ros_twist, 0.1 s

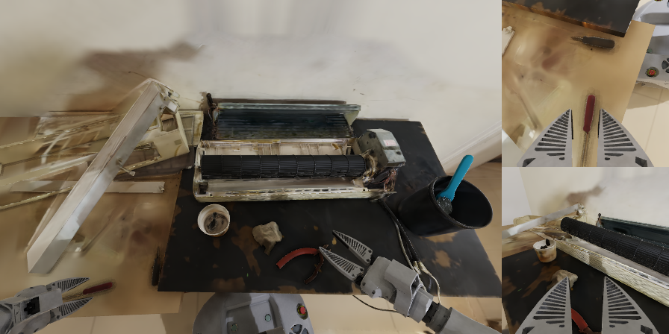R 366 -272 154, 78 46 -43, 51 -86 0, 58. L 412 478 48, 21 -22 -95, -97 -19 -17, 47. Base. Camera 325 8 798, 47 -14 -87, -23 -97 4

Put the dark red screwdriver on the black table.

right_twist: {linear: {x: 0.000, y: 0.000, z: 0.000}, angular: {x: 0.00, y: 0.00, z: 0.00}}
right_gripper: {position: 0.060}
left_twist: {linear: {x: -0.004, y: 0.001, z: -0.004}, angular: {x: 0.00, y: -0.01, z: -0.04}}
left_gripper: {position: 0.049}
cmd_vel: {linear: {x: 0.000, y: 0.000}, angular: {z: 0.00}}
